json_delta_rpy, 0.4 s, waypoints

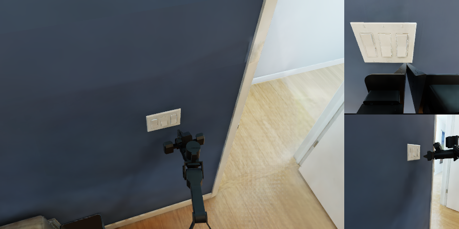R 560 -102 366, 100 0 -9, 0 -100 -1, 0. Camera -129 149 1377, 61 -19 -77, -30 -95 0

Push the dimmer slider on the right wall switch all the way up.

{"arm": {"position": {"x": 7.6, "y": -3.4, "z": 2.6}, "rotation": {"roll": -0.2, "pitch": -0.1, "yaw": 0.0}}}
